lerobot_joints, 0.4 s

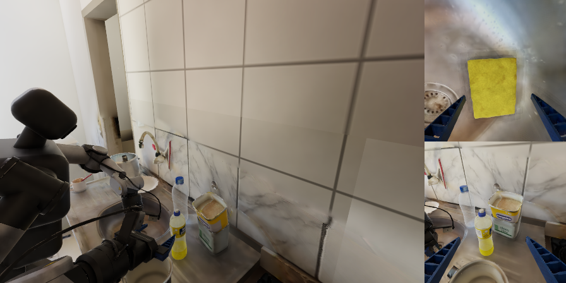R joints 39 -27 -64 -124 57 -67 31, 241 -409 255, 89 38 -27, 39 -92 -3, 101. L joints -71 26 -81 -86 -104 -56 -132, 292 -71 -54, -7 -32 -94, -53 -79 31, 101. Camera 16 -883 698, 66 69 -30, 73 -69 0
{"right_j1.pos": 39.2, "right_j2.pos": -27.2, "right_j3.pos": -63.5, "right_j4.pos": -123.6, "right_j5.pos": 56.5, "right_j6.pos": -67.5, "right_j7.pos": 31.3, "right_grip.pos": 100, "left_j1.pos": -71.0, "left_j2.pos": 25.9, "left_j3.pos": -81.4, "left_j4.pos": -86.4, "left_j5.pos": -104.1, "left_j6.pos": -55.8, "left_j7.pos": -132.0, "left_grip.pos": 100}

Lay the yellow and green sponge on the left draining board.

{"right_j1.pos": 39.2, "right_j2.pos": -27.2, "right_j3.pos": -63.5, "right_j4.pos": -123.6, "right_j5.pos": 56.5, "right_j6.pos": -67.5, "right_j7.pos": 31.3, "right_grip.pos": 100, "left_j1.pos": -68.8, "left_j2.pos": 24.1, "left_j3.pos": -82.8, "left_j4.pos": -83.1, "left_j5.pos": -105.8, "left_j6.pos": -53.0, "left_j7.pos": -130.4, "left_grip.pos": 100}
